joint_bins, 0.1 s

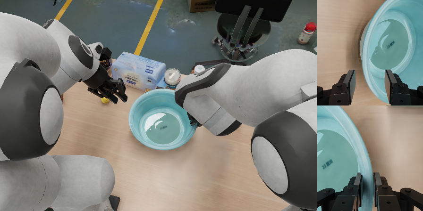R joints 49 4 -15 -155 59 163 -69, 362 -23 93, 5 32 -95, 4 -95 -32, 12. L joints 15 -17 -1 -161 -39 131 -5, 343 249 170, 3 -49 -87, 6 -87 49, 34. Camera -109 -14 968, 49 13 -86, 26 -97 0

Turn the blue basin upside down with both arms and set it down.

128 128 128 128 128 128 128 0 127 130 128 128 126 130 129 102
